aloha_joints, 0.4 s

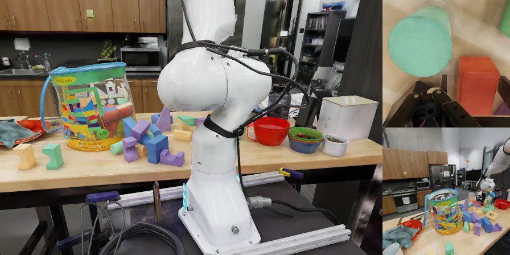R joints 2 20 -29 -135 38 154 -75, 462 -250 21, 13 4 -99, -28 96 0, 63. Camera -494 203 421, 89 -26 -37, -28 -96 0
[0.039, 0.342, -0.509, -2.358, 0.655, 2.687, -1.310, 0.72]

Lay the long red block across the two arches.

[0.041, 0.332, -0.510, -2.366, 0.652, 2.686, -1.308, 0.72]
